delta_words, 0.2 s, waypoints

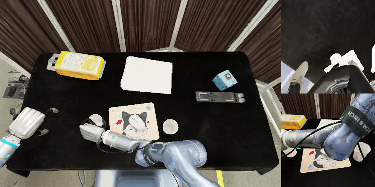R -229 746 149, -9 85 52, -99 -1 -15, 68, tips -20 83 130, -34 137 142, -31 77 86, -48 80 77, -59 83 58. L -395 658 135, 35 93 12, 43 -27 86, 81, tips 11 81 130, 26 152 141, 27 84 83, 38 88 64, 54 84 56. Camera 854, -1 93 37, 100 1 0

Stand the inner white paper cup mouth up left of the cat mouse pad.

R left 4 down 7 near 2 ccw 1 close 3t500500500i500500500 L right 0 tipaway 0 open 6i500500500
